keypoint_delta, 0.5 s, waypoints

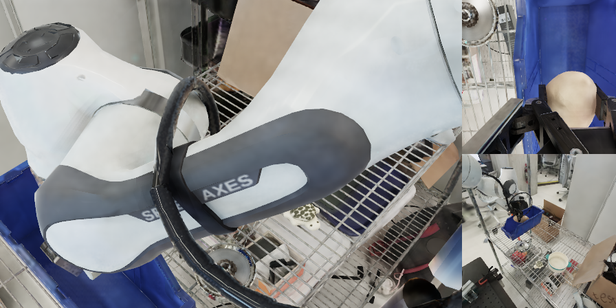R -165 570 349, -3 100 5, -70 2 -71, 49. Camera 718, 0 73 68, 100 0 0

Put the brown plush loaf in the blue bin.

R482550504499500440555498495
